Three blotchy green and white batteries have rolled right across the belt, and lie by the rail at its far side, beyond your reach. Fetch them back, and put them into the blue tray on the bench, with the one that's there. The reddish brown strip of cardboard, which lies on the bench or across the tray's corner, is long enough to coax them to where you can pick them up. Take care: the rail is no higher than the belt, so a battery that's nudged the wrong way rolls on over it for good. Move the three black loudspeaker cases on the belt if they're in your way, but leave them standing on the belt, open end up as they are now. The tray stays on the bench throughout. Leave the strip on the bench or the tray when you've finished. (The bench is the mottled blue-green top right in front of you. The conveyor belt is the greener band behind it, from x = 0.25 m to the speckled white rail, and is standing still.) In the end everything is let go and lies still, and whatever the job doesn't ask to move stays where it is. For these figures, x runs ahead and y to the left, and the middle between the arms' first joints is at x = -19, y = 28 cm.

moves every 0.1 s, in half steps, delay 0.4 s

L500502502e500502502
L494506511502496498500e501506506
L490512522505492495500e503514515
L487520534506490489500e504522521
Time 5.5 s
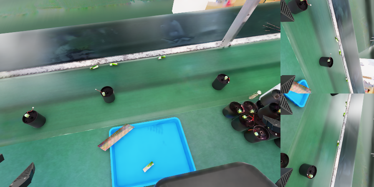C560 R621624306455560566583501556108e625636208 L405626263518557580598500479108e436631159

L485528546507488487500e505528529
L485536556509484485500e507532536
L488544565507482483500e512536543
L492552574506482481500e510538553
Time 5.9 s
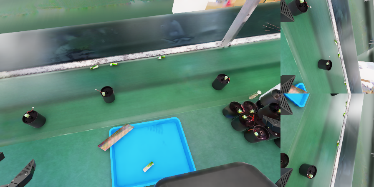C560 R621624306455560566583501556108e625636208 L403628266515556582598499483108e436633161

L501556584506484481500e511540559
L512562590502484480500e512540565
L524566598498486479500e513538572
L539566605497488481500e514534578
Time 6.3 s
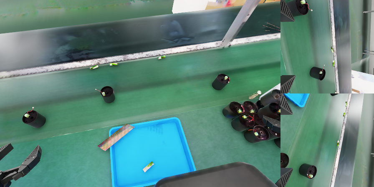C560 R621624306455560566583501556108e625636208 L398636278509551586599490495108e438639168

L553564608495490485500e517532581
L567562608490494486500e517526585
L579554609488498490500e514522588
L590548606487500495500e516516588
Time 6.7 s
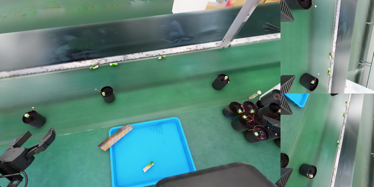C560 R621624306455560566583501556108e625636208 L400649296504550587597477508108e440646181

L599538600488504500500e519512585
L603530593487506504500e519506583
L602520584486506508500e519500583
L600510576488508510500e517496581
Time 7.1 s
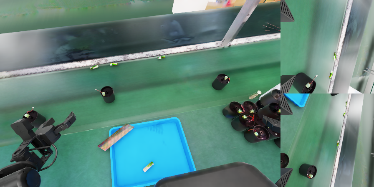C560 R621624306455560566583501556108e625636208 L409661314503556583594471516108e443651196

L595502567490510512500e517492574
L585496557491510517500e516490568
L576490549493510517500e515488562
L566486541495508517500e512488553
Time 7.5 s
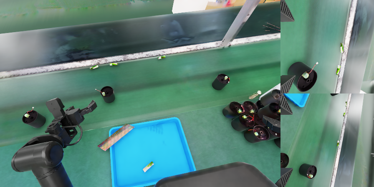C560 R621624306455560566583501556108e625636208 L430668333501565576596478518108e447652214

L555484533495506515500e510488545
L544486525497506514500e509490536
L531488518498504512500e507492526
L521494510499504506500e503494515
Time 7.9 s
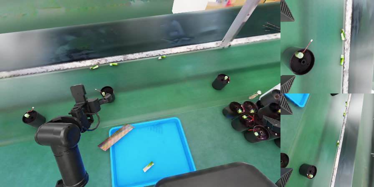C560 R621624306455560566583501556108e625636208 L445668344497570571599490514108e450651226

L509496506e501498506
hold
hold
hold
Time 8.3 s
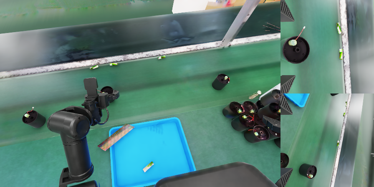C560 R621624306455560566583501556108e625636208 L452666348492571570599500511108e451649233

hold
L502518513500498500500e502502498
L500564535498496498500e503502494
L499604547498500498500e500504490
L498600530498504502500e498504487
L500554508e500502492
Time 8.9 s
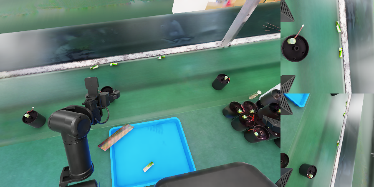C560 R621624306455560566583501556108e625636208 L452666349492571570599500511108e451649233

L502516500
hold
hold
hold
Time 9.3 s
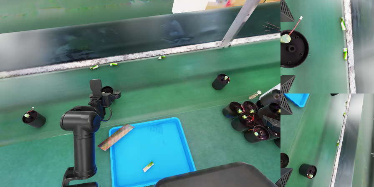C560 R621624306455560566583501556108e625636208 L452681356493571570599499511108e452649232

L498500500500500500460
L498500500500500500460
L498500500500500502460
L500500500500500500460
L500500500500500500460
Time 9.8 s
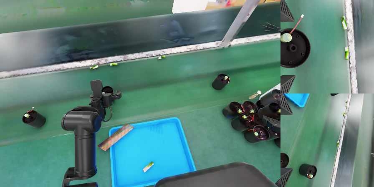C560 R621624306455560566583501556108e625636208 L452682356493571570599500511107e452649232

L500500500500500500460
L500500500500500500460
L500500500500500500460
L500488500
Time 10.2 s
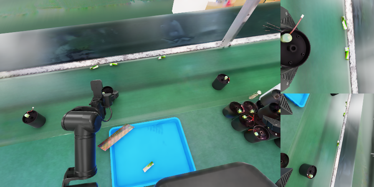C560 R621624306455560566583501556108e625636208 L452682356493571570599500510074e452649232

L500476500
L500466502
L501468504e482492509
L499482504e481494503
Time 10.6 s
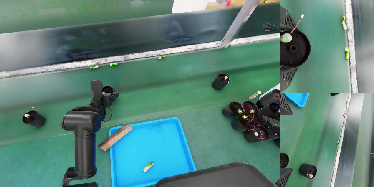C560 R621624306455560566583501556108e625636208 L452682356493571570599500510074e452649232

L493492503
L502496502
L502496502
L502496502
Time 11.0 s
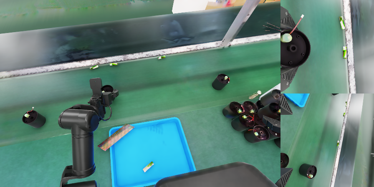C560 R621624306455560566583501556108e625636208 L452678356493571570599500510074e450648233

L502496502
L502496502
L502496502
L502496502
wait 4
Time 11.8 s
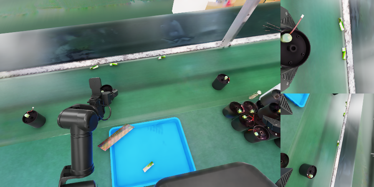C560 R621624306455560566583501556108e625636208 L452677356493571570599500511074e449648233

L483500503500496500490e502500502
L439498511502488500490e500496508
L381496518502478500490e495492513
L337496514502472502490e492488521
L320498505502468500490e494486523
L325506490500468498490e494486523
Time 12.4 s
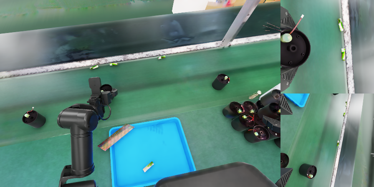C560 R621624306455560566583501556108e625636208 L449677357491571570599500512074e450648234

L345510479499472496490e494486521
L380512476497478495490e495488517
L428508482499486496490e496492511
L473504493e499498504
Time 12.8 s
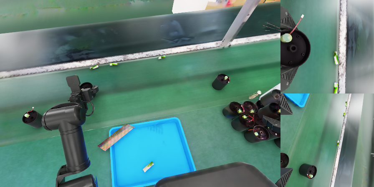C560 R621624306455560566583501556108e625636208 L418676359477570568595502531074e449646238

L496504497
L500502500
hold
hold
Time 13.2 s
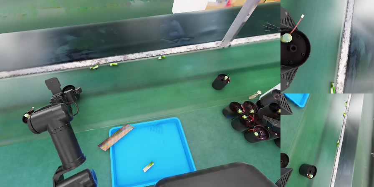C560 R621624306455560566583501556108e625636208 L398678355470571564590500543074e448644241

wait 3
L498512500
L498524500
L501526496
L501518494498500500534
L502506498500500500534e489500492
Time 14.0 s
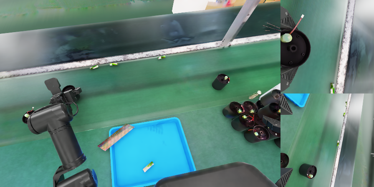C560 R621624306455560566583501556108e625636208 L397678355470571564590500543074e448644241

L502504498500500500531e489500494
L499508496498500502519
L503506496498502502507
L503506496
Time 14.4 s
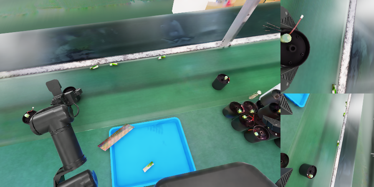C560 R621624306455560566583501556108e625636208 L397681355470571564590499543082e448644240

L503506496
L502504498
hold
L503490494
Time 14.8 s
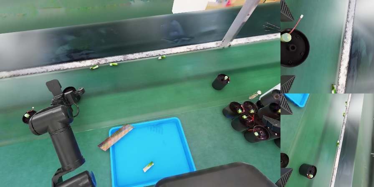C560 R621624306455560566583501556108e625636208 L397681355469570564590500543108e447644239

L504478491
L504470491
L502470488
L501480492
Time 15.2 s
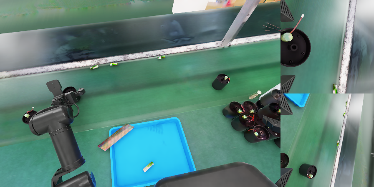C560 R621624306455560566583501556108e625636208 L397682355470571564590500543108e447645239

L503480494e483498493
L504478491e481498492
L499472486
L504472489
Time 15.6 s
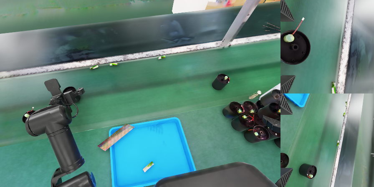C560 R621624306455560566583501556108e625636208 L398677353470571564591501543108e446645238

L501480494
L502490498
L502496500e492498499
Le490498498
